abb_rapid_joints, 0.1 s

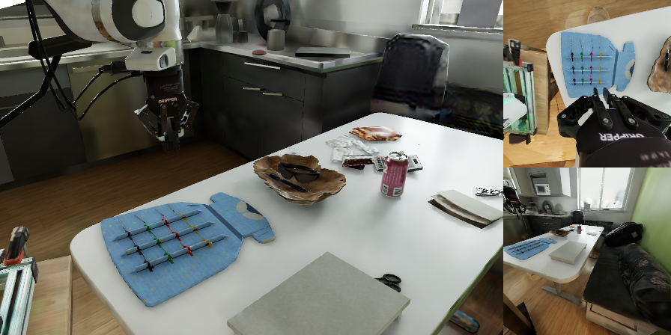R joints 61 -8 -24 -138 -6 131 119, 389 276 251, 0 -3 -100, 98 20 0, 20. Camera 277 -510 572, 32 84 -44, 93 -36 0
MoveAbsJ [60.6,-7.6,-24.4,-137.7,-6.1,131.2,118.6], vmax, fine, tool0;
g_MoveTo 20.1;

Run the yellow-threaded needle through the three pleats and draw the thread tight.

MoveAbsJ [60.1,-13.1,-24.5,-141.9,-6.9,131.3,117.4], vmax, fine, tool0;
g_MoveTo 20.0;
